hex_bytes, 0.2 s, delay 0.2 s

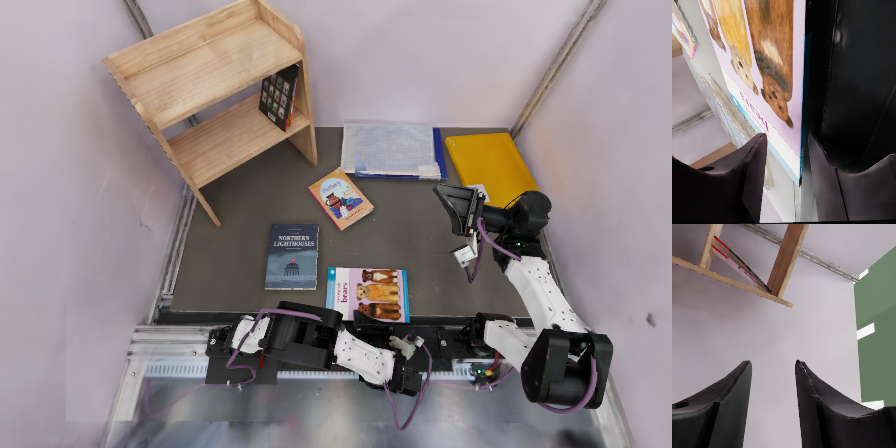R 220 631 429, -96 -1 27, -11 -89 -44, 31. L 43 922 215, 1 57 82, -3 82 -57, 30. Camera 938, -2 88 48, 100 2 0

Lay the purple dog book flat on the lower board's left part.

800800800800800800A2A7FD76C7C98558007FEC2F
